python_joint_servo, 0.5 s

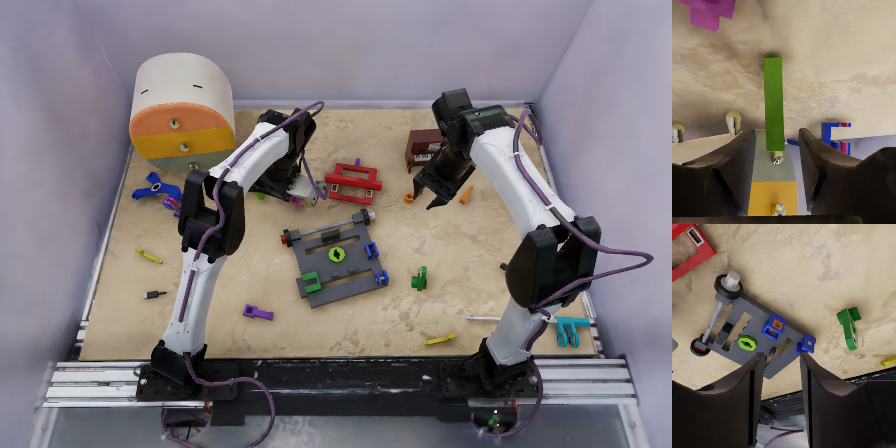R joints 15 101 97 -73 -1 55, 336 -182 183, 19 7 -98, -63 -76 -18, 29. L joints -25 138 122 -76 -20 82, 453 199 70, 10 32 -94, -95 30 0, 36. Camera -162 13 966, 49 -1 -87, -1 -100 0
right.servo_j([0.266, 1.771, 1.697, -1.278, -0.014, 0.966])
right.gripper.move(0.029)
left.servo_j([-0.429, 2.410, 2.134, -1.332, -0.347, 1.439])
left.gripper.move(0.036)

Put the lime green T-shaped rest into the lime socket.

left.servo_j([-0.411, 2.409, 2.039, -1.221, -0.340, 1.465])
left.gripper.move(0.037)
